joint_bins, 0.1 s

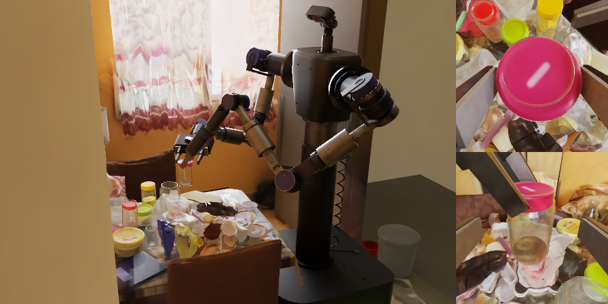R joints 109 -93 -81 -90 61 62 -63, 530 -36 252, 46 86 -20, 88 -47 0, 81. L joints 40 100 -54 -90 -14 100 -22, 549 19 268, 44 -35 -83, -62 -78 0, 60. Camera 978 1677 932, -32 -88 -34, -94 34 0

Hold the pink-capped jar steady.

130 126 127 136 128 124 123 226 128 128 128 128 128 128 128 152
